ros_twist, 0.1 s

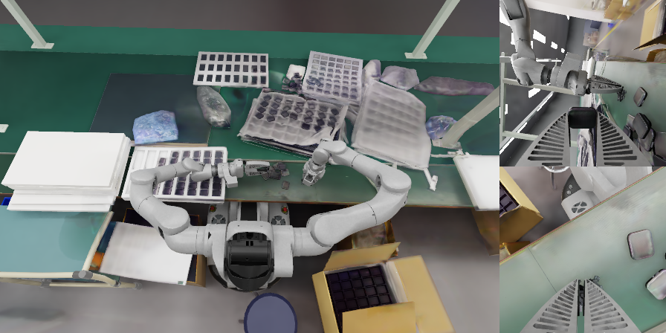R 413 -313 25, 0 0 -100, 50 86 0, 7. L 434 -83 152, 10 -99 -2, -18 0 -98, 43. Camera -181 7 1311, 47 -1 -88, 1 -100 1

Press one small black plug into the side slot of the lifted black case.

right_twist: {linear: {x: 0.007, y: 0.057, z: 0.090}, angular: {x: 0.39, y: 0.01, z: 0.26}}
right_gripper: {position: 0.003}
left_twist: {linear: {x: 0.000, y: 0.000, z: 0.000}, angular: {x: 0.00, y: 0.00, z: 0.00}}
left_gripper: {position: 0.039}
